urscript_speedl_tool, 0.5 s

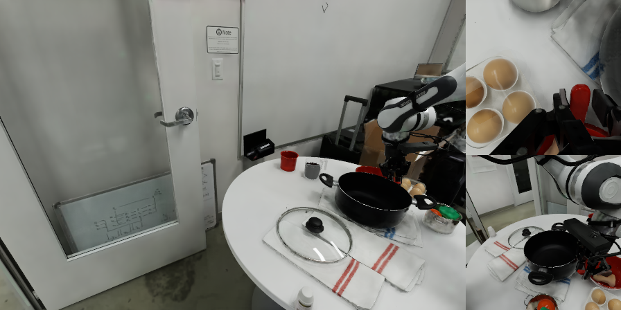R 668 523 770, 7 93 -36, -98 0 -20, 30. Camera 602, 0 46 89, 100 -1 0

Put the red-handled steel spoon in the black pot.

speedl(in_tool([0.002, 0.000, -0.001, 0.00, 0.00, 0.00]), a=5)
rq_move(255)
